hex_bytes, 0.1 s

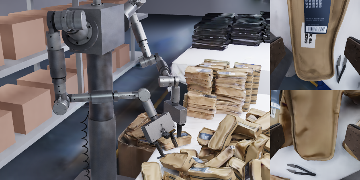R 161 793 1345, 42 88 -21, -79 24 -57, 78. L 215 828 1595, 1 100 0, 50 0 -86, 78. Base. Camera 911, 0 34 94, 100 0 0

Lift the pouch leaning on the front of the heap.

7F98008197FD7FB7F60007C17FC81C8007EE812000800800800
